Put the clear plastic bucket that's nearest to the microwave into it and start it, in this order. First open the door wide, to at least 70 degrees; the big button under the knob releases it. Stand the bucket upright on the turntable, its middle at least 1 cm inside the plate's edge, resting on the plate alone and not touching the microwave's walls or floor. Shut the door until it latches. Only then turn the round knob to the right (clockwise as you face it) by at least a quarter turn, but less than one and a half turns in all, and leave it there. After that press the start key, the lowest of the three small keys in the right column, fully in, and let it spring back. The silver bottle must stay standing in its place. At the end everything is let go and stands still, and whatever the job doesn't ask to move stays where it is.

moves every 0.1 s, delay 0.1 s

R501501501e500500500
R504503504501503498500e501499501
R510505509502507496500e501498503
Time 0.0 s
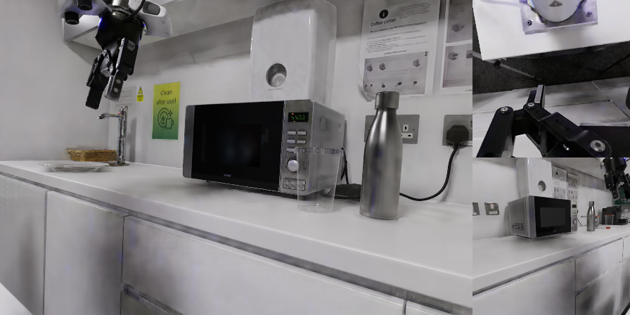C503 R438491376490597476430510571088e379422294

R516509515504511494500e502497505
R523513520505515492500e503495507
R530516524507520490500e504494510
R536517527508524489500e505493512
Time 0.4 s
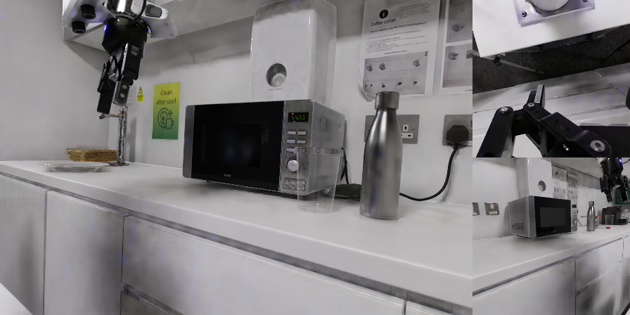C503 R441493381493598481438511578088e380421295

R542518529510527487500e505492514
R546519531511530487500e506492515
R549519532513533487500e506491517
R552518532514535487500e507491518
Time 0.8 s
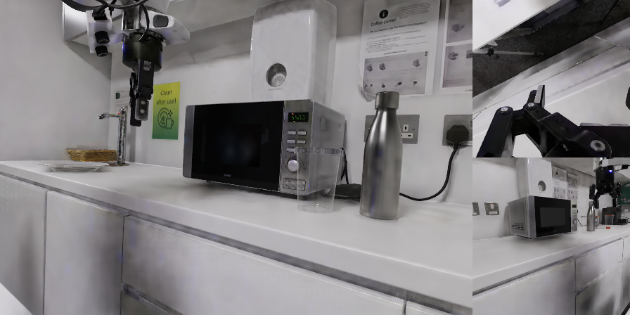C503 R452498391501600493462507592088e382419299

R554517531516537487500e508491519
R554516531518538488500e509491519
R553514530520539489500e510491519
R552512528522539490500e511491519
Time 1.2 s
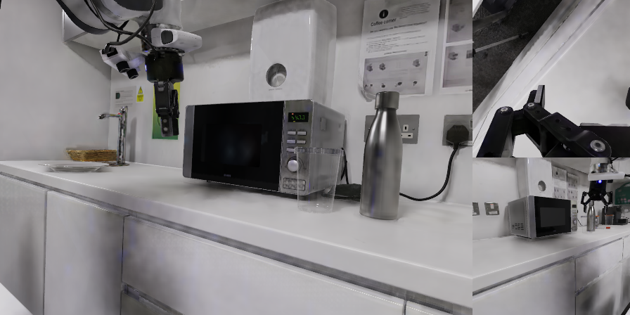C503 R467503402514599508499492600088e384416304

R551509525523539492500e512492519
R549506523525539494500e512492519
R547504520526538495500e513492520
R544501518527536496500e513493519
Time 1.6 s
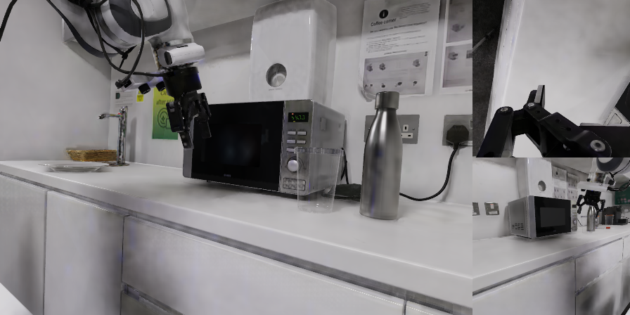C503 R481506411529593524535466587088e388414309

R540500515528534498500e514493519
R536497512528532499500e514494518
R532495509528530500500e513495517
R528494506528528501500e513495516
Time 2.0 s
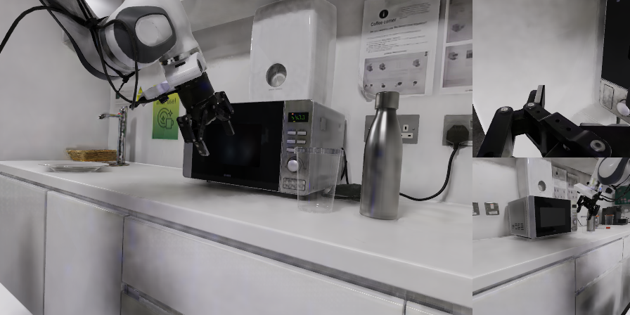C503 R492505417542583538560444557088e392412314

R524493504528525502500e513496515
R521492502526523503500e512496514
R518492500525520503500e511497513
R515491499522517503500e510497511
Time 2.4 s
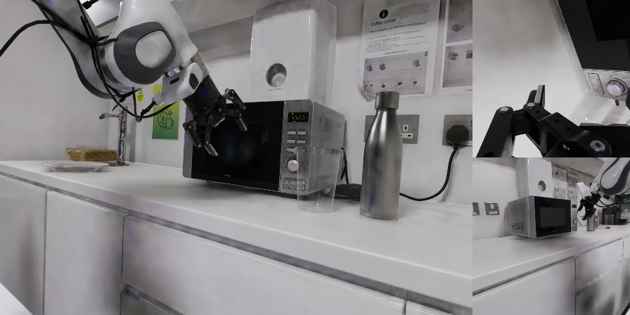C503 R498503419551571548571433523088e396411318

R512492498520515503500e509498510
R510493497517512503500e507498508
R509494496514510503500e506499506
R508495496509507502500e504499505
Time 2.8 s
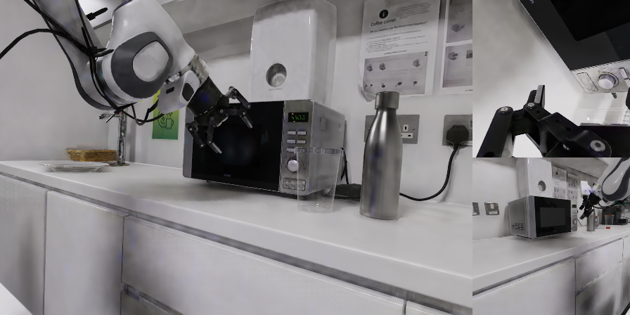C503 R501500420556562554575434498088e399410320

R506497496506504501500e502500503
R504497497503503500500
R504498497
R503498497
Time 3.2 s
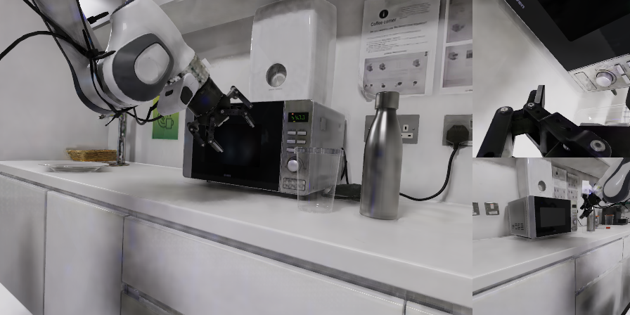C503 R502500419557561555575435493088e399410321

R503498498
R502499498
hold
hold
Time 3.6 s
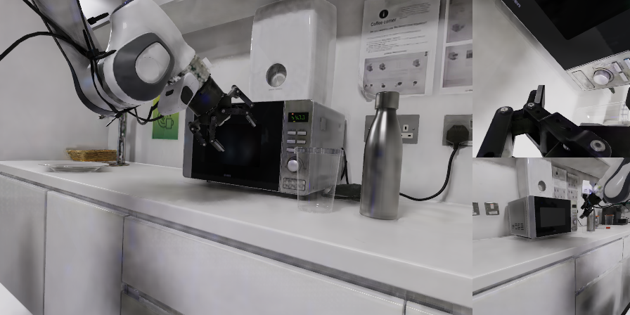C503 R502500419558560555575434492088e399410322

hold
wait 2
R504503500498499499500
R508506500496498497500
R519513500491495493473
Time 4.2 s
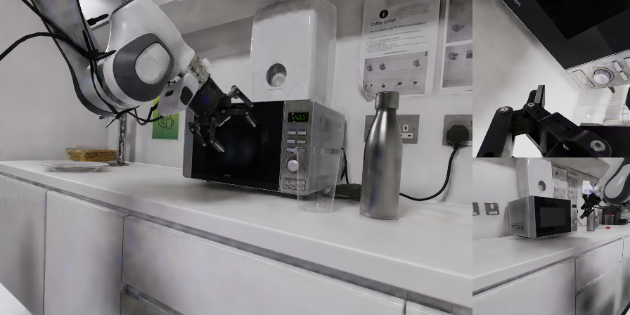C503 R503500418558560555575434492088e399410324

R529519500486492490473
R539526501482490487460
R546530503480489486461
R549532505479489485460
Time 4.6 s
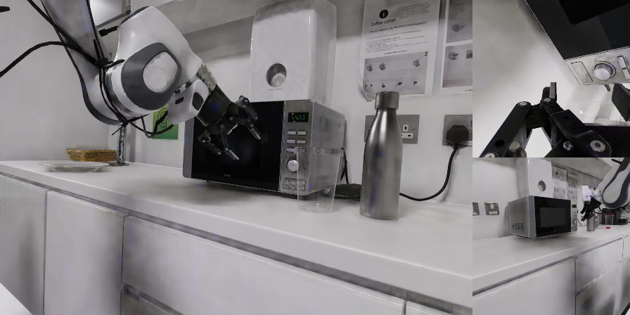C503 R510507416561562550567426509054e405410331

R550533507479489485460
R548534513483490488460
R545536517486492490466
R542536522491494494476
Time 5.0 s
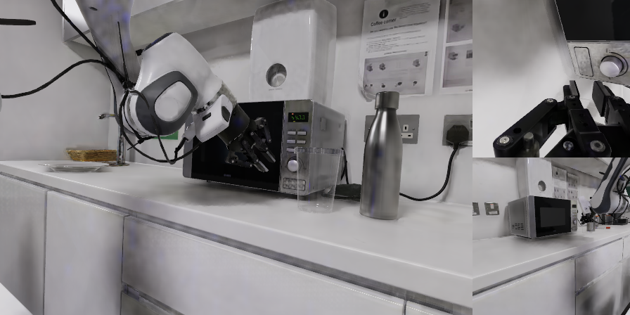C503 R521514417565562544556422527019e418412340

R538537525494496497486
R532530526496498498500
R527524526498499499500
R521515524
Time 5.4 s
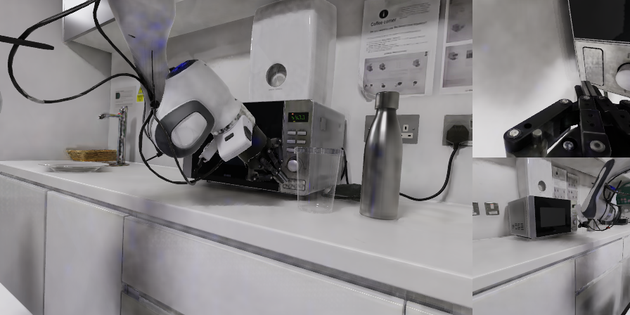C503 R530524421565562544553422532000e435416345

R517509521
R514505516497499499500
R511503514497499499500
R509502513497499499500
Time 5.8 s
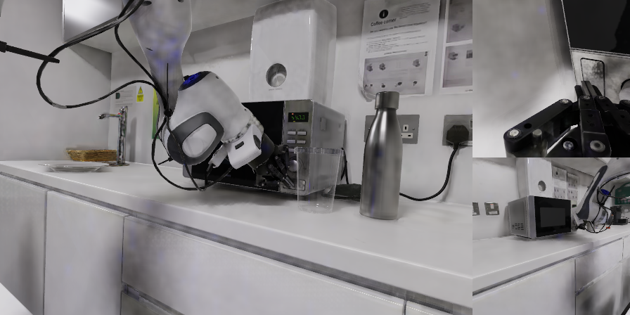C503 R535526426565562544553421532000e442420347

R508503512497499499500
R506503510497499500500
R506503509497499500500e498503512
R505502510e497503511
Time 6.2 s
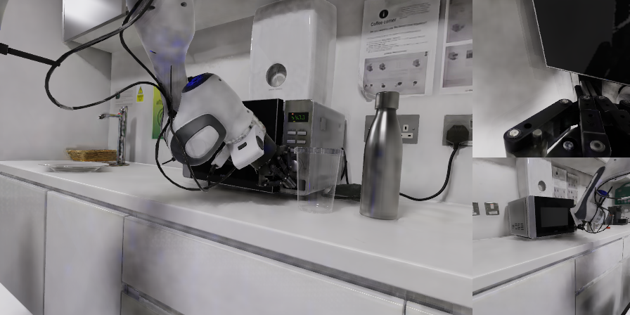C503 R536526428566561544552421532000e443421349

R504501510
R501500509
R499499507
R494497501
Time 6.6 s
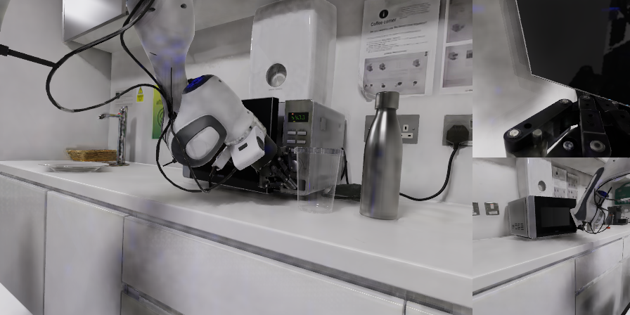C503 R537527427566561543552421533000e443421350

R488496496
R482488489
R477480482
R477461479500499500500
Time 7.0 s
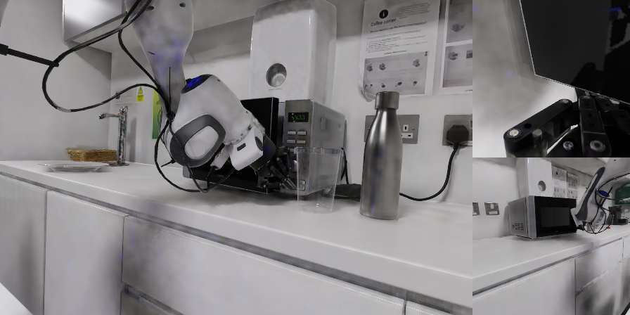C503 R536527427566561543552421533000e441420349

R478447477
R480434474504501502500
R482425471508503503500
R484427467512506503500
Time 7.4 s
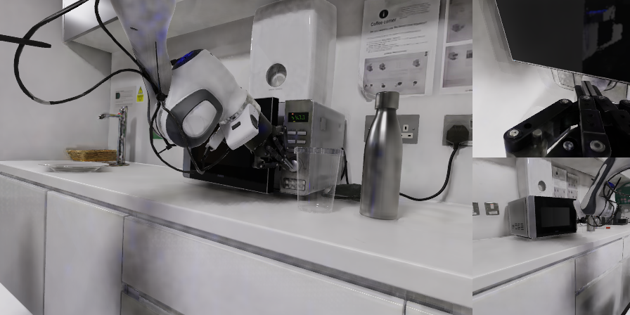C503 R533512424567558547551419528000e430414343

R486433464514509503500
R487450471512508503500
R486464481510506504500
R488480490505503504500
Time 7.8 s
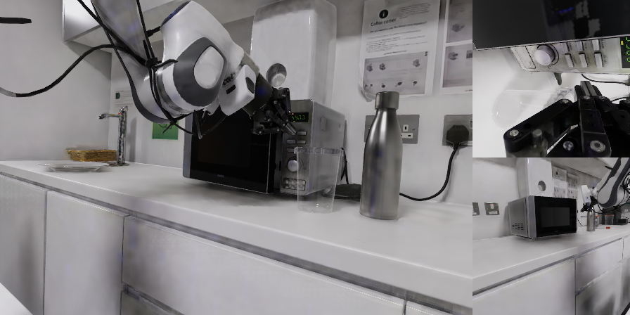C503 R531492415569551551552416512000e415410334

R490490495502502503500
R493496497
R494498498
R495498498
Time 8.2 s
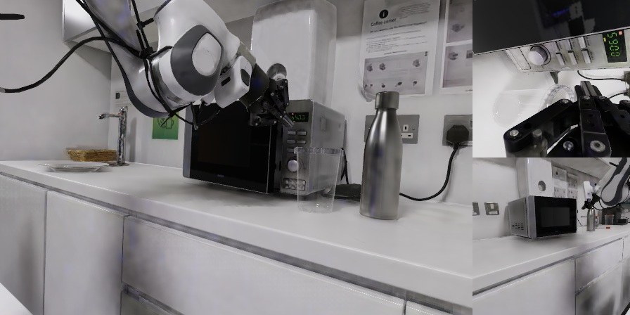C503 R530489414569550552554416508000e411410331

R495498498
R496497498
R497497497
R498498497
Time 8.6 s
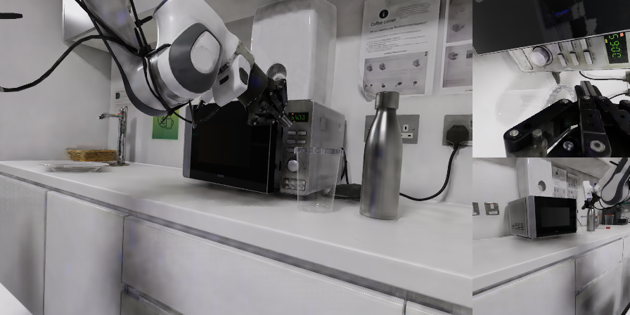C503 R529489414569551552555417509000e410410330

hold
hold
hold
R502501501
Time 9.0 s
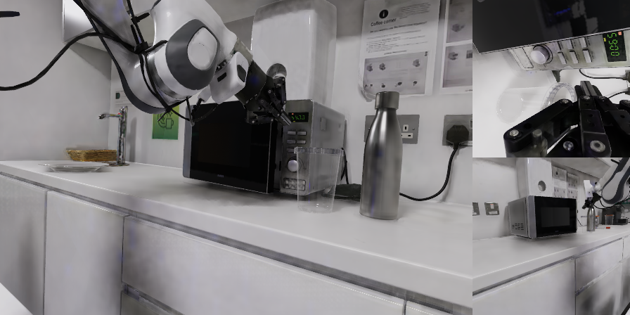C503 R528489413569551551555417508000e408410329

R502501501
R502501502
R502501502
R501501502
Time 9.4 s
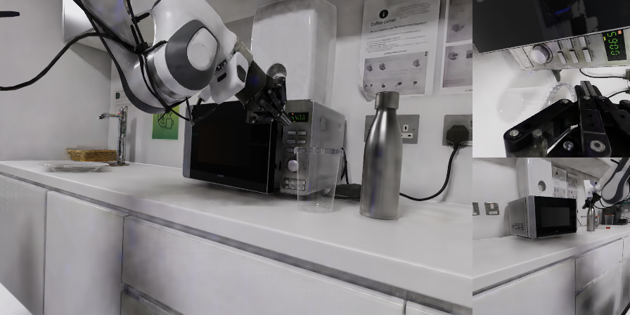C503 R528489413569551551555417508000e408410329

R501501502
R501501502
R501501502
R502501501
R502501501
R502500501
R502499501
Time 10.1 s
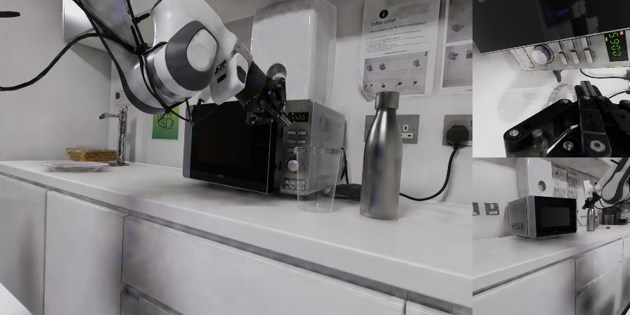C503 R528489413569551551555417508000e409410330

R502498501
R502498501
R503499500e501500501
R508500497499502501500e502500501
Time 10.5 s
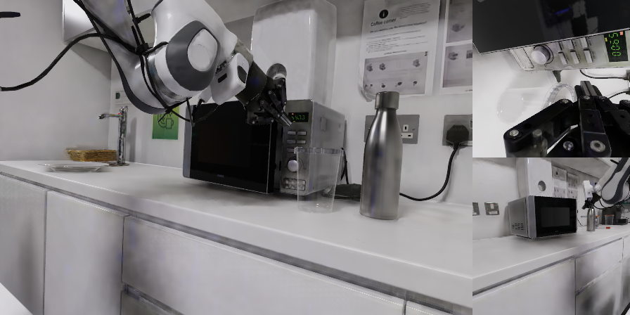C503 R528489413569551551555417508000e409410330

R515500494497503502500e503500501
R524501489494505504500e504500501
R531501486493507506500e506500502
R537501481491508508500e508500502
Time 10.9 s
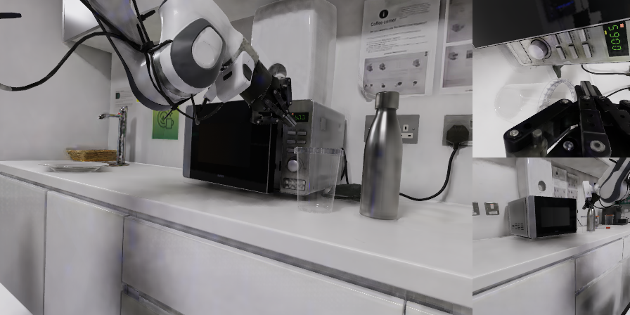C503 R532489412569554547558419509000e410410330

R538502480491508510500e510500503
R537503480491507513500e512501503
R533503483492505516500e514501504
R527502489493502519500e515501504
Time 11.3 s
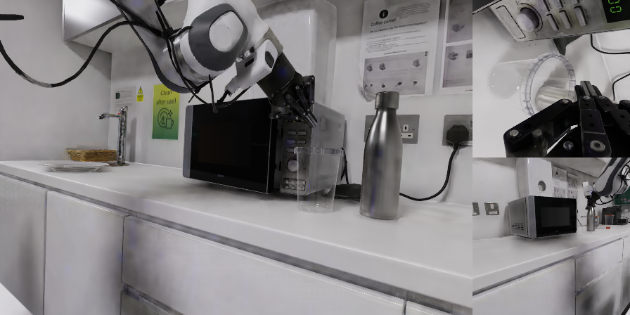C503 R542490406566566536567427511000e412410331

R519500497496499521500e516501505
R511498504498496522500e517502505
R503494511500493522500e518502506
R496489518503489523500e518502506
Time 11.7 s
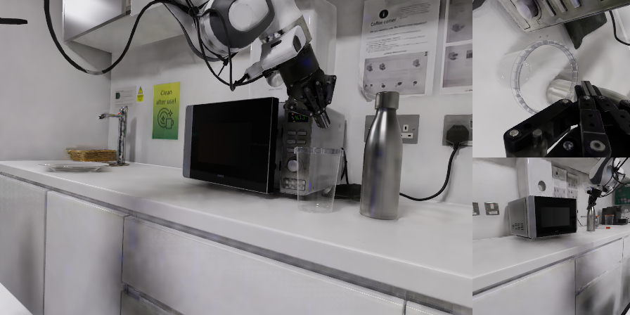C503 R547490404550580533581443514000e415410332

R489483525506486522500e518503506
R483476531508483521500e518503506
R478469535510481519500e518503506
R475464537512480518500e518503506
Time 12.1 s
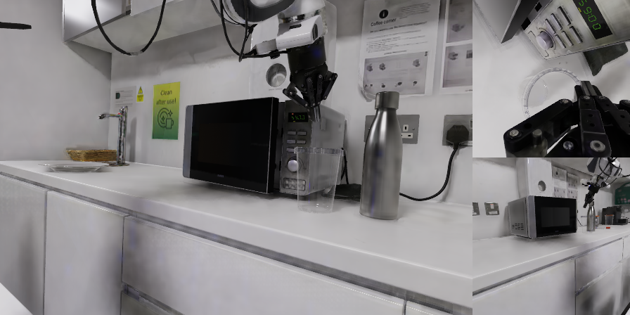C503 R541484414522586546590463525000e420411333

R473460536513479515500e517503506
R473457533513479513500e516503506
R473458529512479510500e515503506
R476460524511481508500e514503506
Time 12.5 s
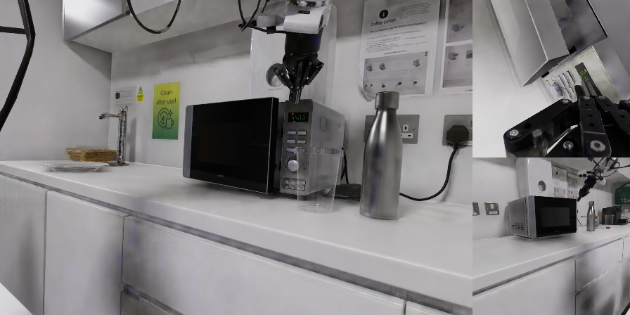C503 R532473425501580560588470538000e422411334

R479465518510484506500e512503505
R485473511508488505500e510503504
R491482505505492504500e508502503
R497491499502496503500e507502502
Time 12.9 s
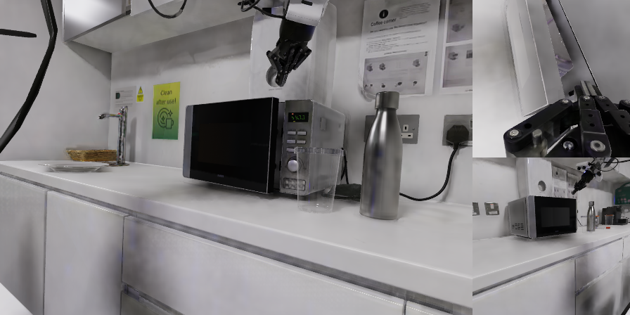C503 R524462432486573567582470549000e425412335

R501498496500498502500
R502501494
R503501493
R502501493
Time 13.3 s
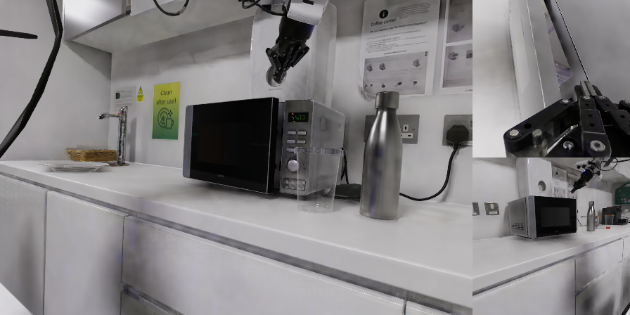C503 R523461434484571568580469551000e426412336

R502500492
R502500493
R501501496
hold
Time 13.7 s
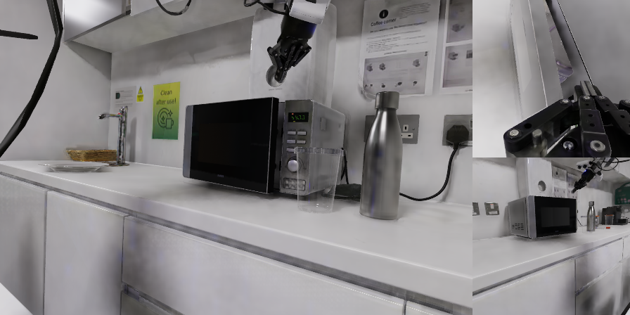C503 R524460432483571568580470551000e426412336

hold
hold
hold
hold
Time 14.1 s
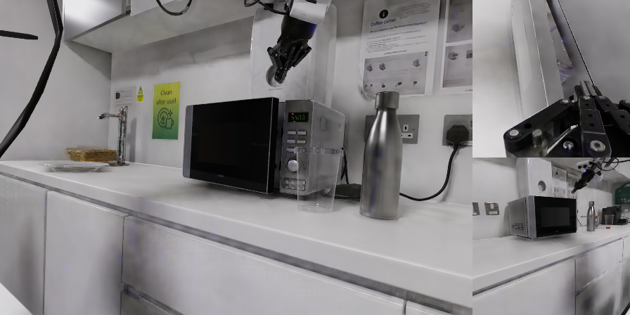C503 R524461432483571568580470552000e426412336

hold
hold
R499501503498499501500
R498503507496497502500
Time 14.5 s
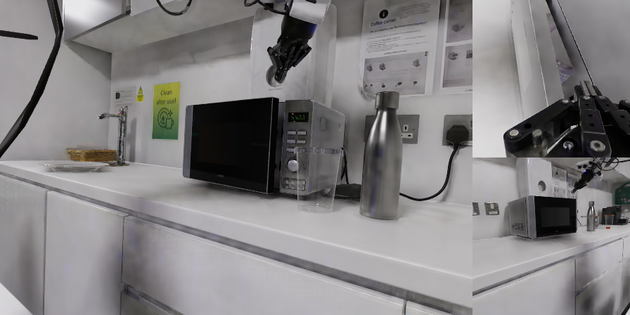C503 R524461432483571568581471551000e427412336

R495508516493493504500
R493513524490490506500
R494519525489490506500
R497523523490491505500
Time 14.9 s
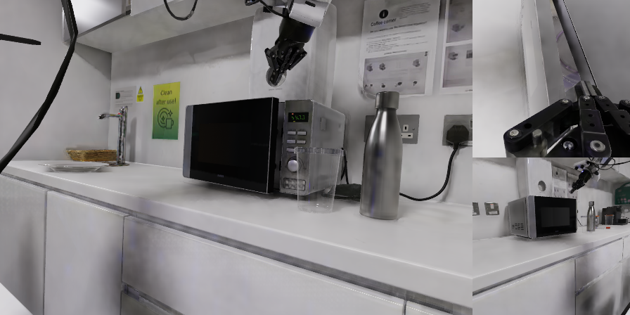C503 R521462436475574563579478558000e430414339

R501527513493494503500
R503529504495496501500
R502526497497498501500
R498523494
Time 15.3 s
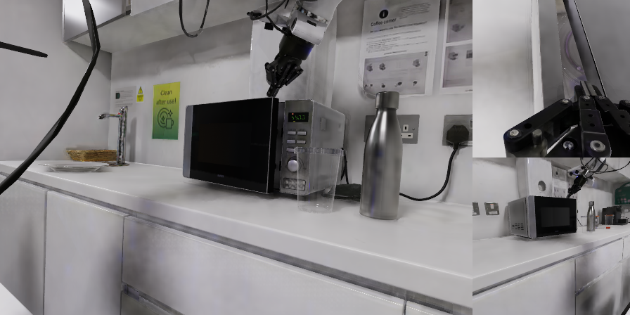C503 R520472441468577555576486563000e437417344

R491516488
R485512482501497499500
R475507474501498500500
R466503467
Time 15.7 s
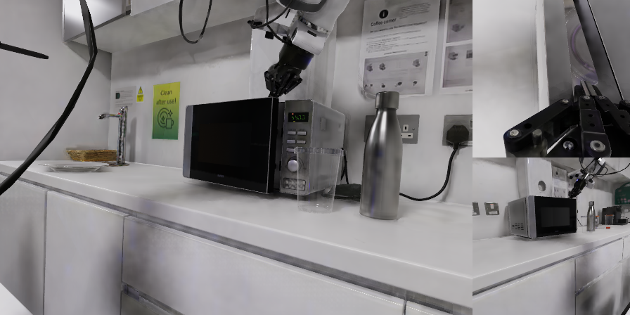C503 R519476439466577554576489564000e437417344

R453500461502500502500
R443498456503502503500
R433498455503503504500
R426499456504504504500
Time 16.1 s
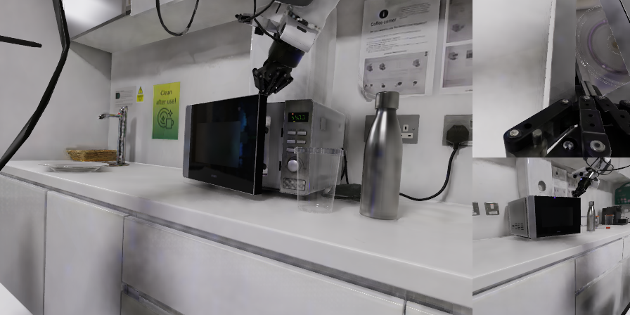C503 R510476431464576554577492564000e428413338

R421499460504505505500
R419500464504506506500
R419501468504507506500
R418502472504508506500
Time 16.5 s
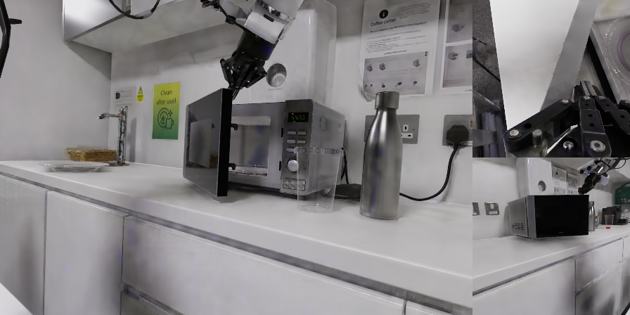C503 R491475421460573556579496562000e412410328

R417503478503508505500
R417504483503508505500
R418504488503507504500
R419505492504507503500
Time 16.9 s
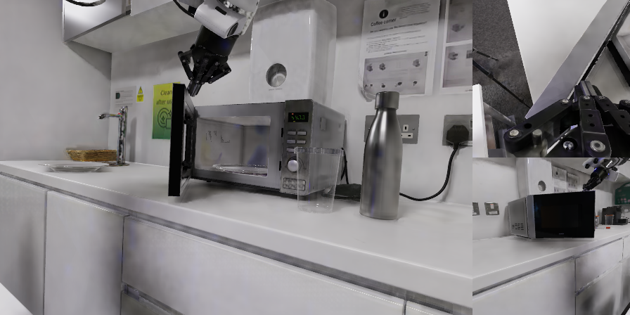C503 R469474416457569559581501558000e394412317

R424506497504506502500
R428507500504506501500
R438508503504505500500
R446508504504505499500
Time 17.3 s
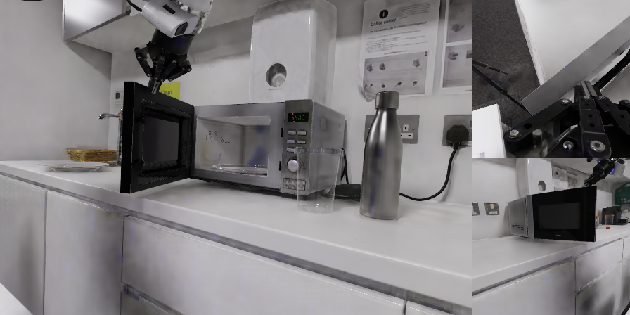C503 R447473417455565561582504557000e379418308

R455508505504505499500
R462508506504505499500
R472509505503505499500
R481509504503505499500
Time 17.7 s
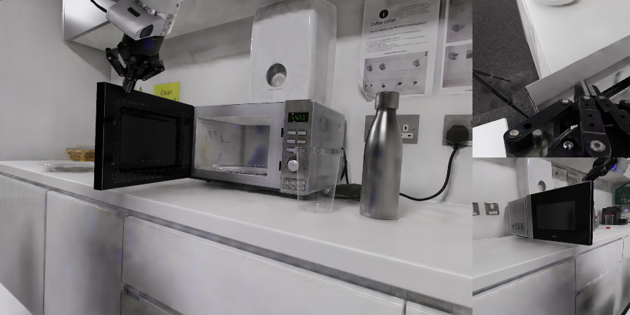C503 R432473419455563563582503556000e370424301

R490508502502504499500
R497508500502504499500
R501507500502504498500
R502507501502504498500
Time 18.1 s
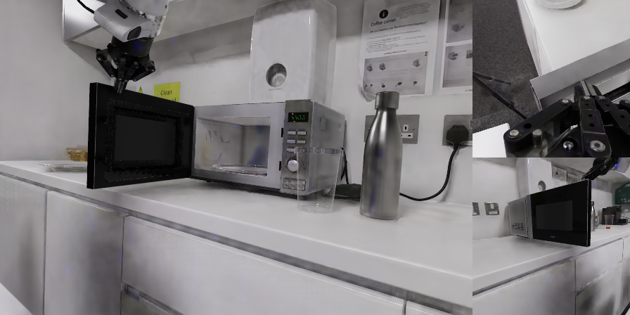C503 R428473420455563564583503556000e367426298

R502507501501504498500
R501507501501504499500
R501506500501503499500
R501504499
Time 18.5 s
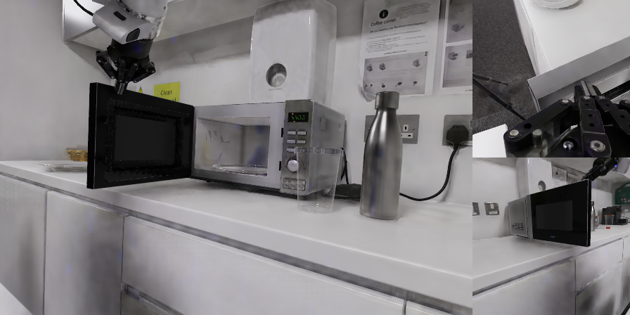C503 R429474420456563565584502554000e367427298

R501502499
hold
hold
hold
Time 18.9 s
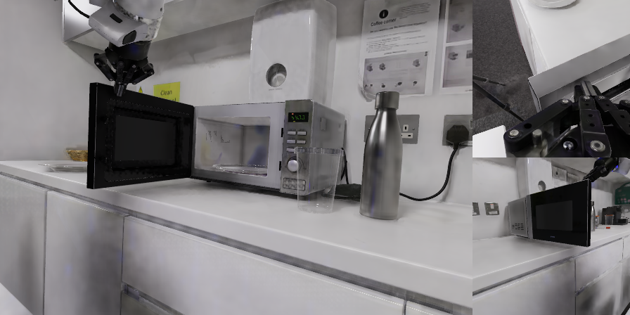C503 R428475420458562566585501553000e365428297

hold
hold
hold
hold
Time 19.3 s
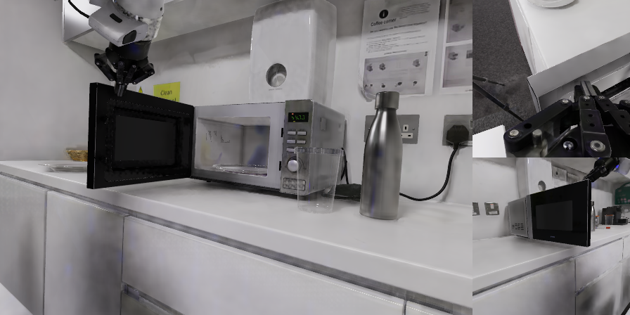C503 R429475420458562566585501553000e365428297

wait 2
R505500495501501500500
R511502490501504500500
R528508483503509500514
R542515476505513500512
R557524473507518500518
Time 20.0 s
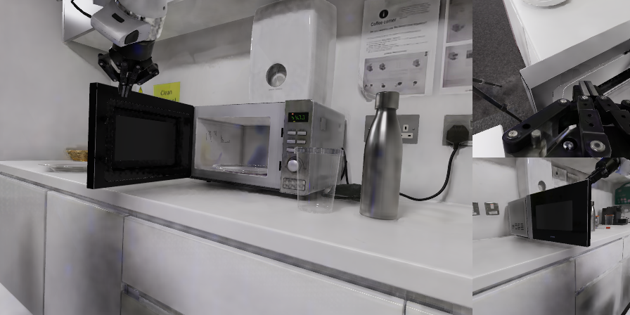C503 R435477417463561570589501546013e363429299

R566531474509520499509
R570535477509520499517
R572538479509520499509
R574539481509520499516
